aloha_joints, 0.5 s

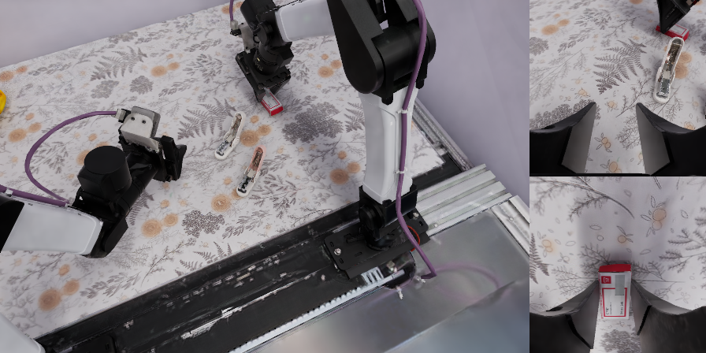R joints 6 114 74 -28 -2 -2, 415 -253 22, 39 7 -92, 16 -99 -1, 37. L joints -44 106 31 62 -1 -3, 324 -2 78, 71 -67 -21, -68 -73 1, 49. Camera -124 -12 690, 43 -19 -88, -41 -91 0
[-0.767, 1.848, 0.549, 1.078, -0.011, -0.048, 0.54, 0.108, 1.993, 1.296, -0.482, -0.030, -0.043, 0.40]

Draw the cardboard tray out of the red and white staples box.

[-0.767, 1.848, 0.549, 1.078, -0.011, -0.048, 0.55, 0.128, 1.942, 1.363, -0.581, -0.018, -0.023, 0.38]
